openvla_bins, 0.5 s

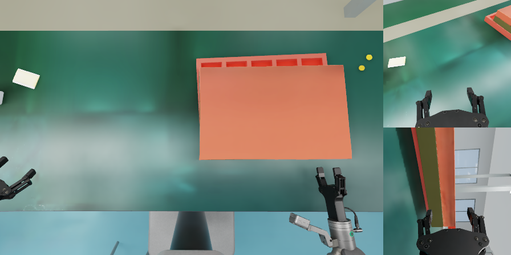R 410 131 638, -9 -98 17, 0 -17 -98, 72. L -437 100 531, 31 -67 68, 92 38 -5, 72. Camera 735, 0 -11 -99

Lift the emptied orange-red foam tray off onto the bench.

178 126 123 121 129 122 198 128 128 128 128 128 128 255
